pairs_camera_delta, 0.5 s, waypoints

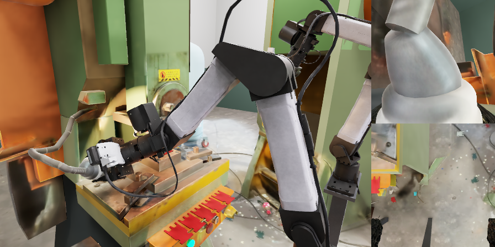R 364 -156 856, -36 77 53, 67 -19 72, 94. L -242 118 569, -91 39 10, -36 -91 21, 63. Camera 384, 0 -96 -26

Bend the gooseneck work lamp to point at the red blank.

R: position x=+0 y=+0 z=+0 | L: position x=+0 y=+2 z=+1 rotation rx=-1.7 ry=+0.3 rz=+0.7 grip=-12
